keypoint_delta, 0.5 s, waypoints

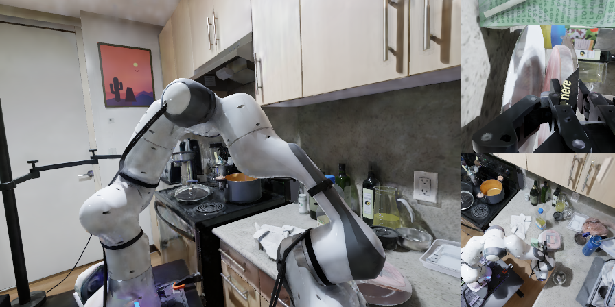R 291 393 585, 51 25 83, 12 -97 21, 20. Camera 465, -1 10 99, 100 7 0

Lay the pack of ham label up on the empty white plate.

R505485508483557477499523503
